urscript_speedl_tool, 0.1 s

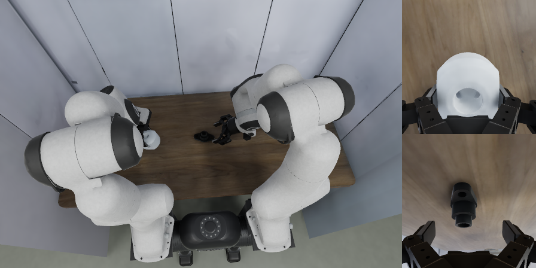R 49 1036 572, -72 69 7, -11 -1 -99, 85. L -266 995 529, 26 96 -6, -13 -2 -99, 67. Camera 1110, -1 88 48, 100 2 0

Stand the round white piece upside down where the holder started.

speedl(in_tool([0.002, -0.001, 0.003, 0.00, 0.03, 0.02]), a=5) # right
rq_move(0) # right
speedl(in_tool([-0.067, 0.023, 0.015, -0.02, -0.31, -0.02]), a=5) # left
rq_move(173) # left
